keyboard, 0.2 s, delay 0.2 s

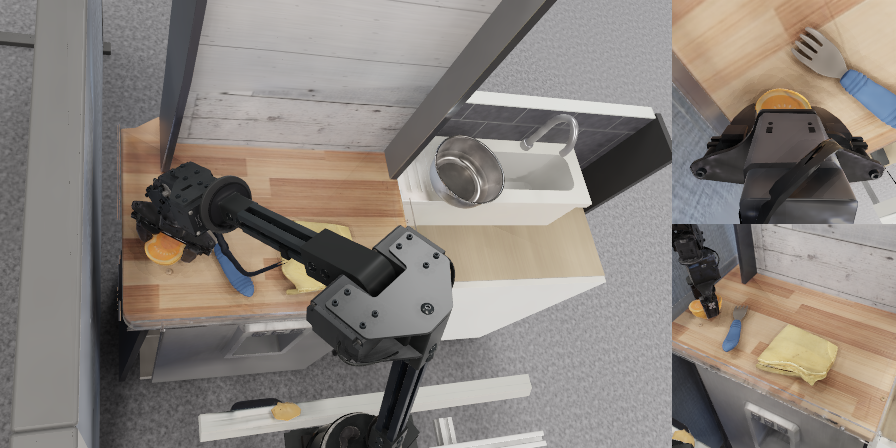R 21 690 282, 1 100 -1, 93 -1 -37, 43. Camera 720, 29 86 42, 95 -32 0

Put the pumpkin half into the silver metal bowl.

> d3 r39 x43
